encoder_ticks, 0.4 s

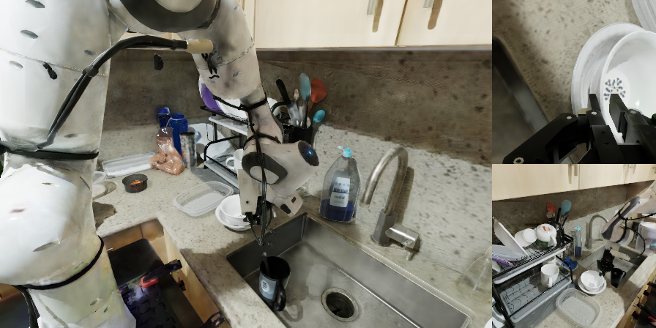R joints -14 17 9 -137 49 137 -17, 462 57 75, -3 56 -83, 52 72 46, 18. Camera 8 -404 562, 63 66 -41, 73 -69 2
1889,2239,2145,489,2603,3608,1856,18

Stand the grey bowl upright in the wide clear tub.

1934,2075,2160,438,2511,3544,1971,18
